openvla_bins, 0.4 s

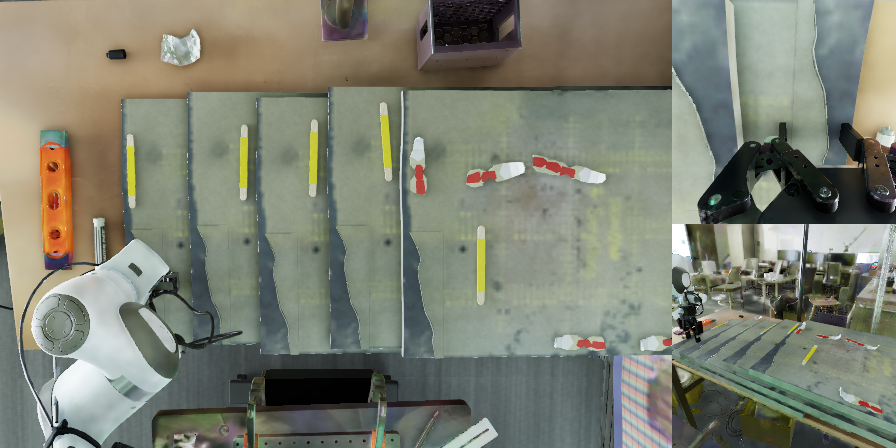R -317 91 1021, -1 -6 100, -100 2 -1, 60. Camera 1046, 1 6 -100

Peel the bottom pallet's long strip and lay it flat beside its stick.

128 128 128 128 128 129 58
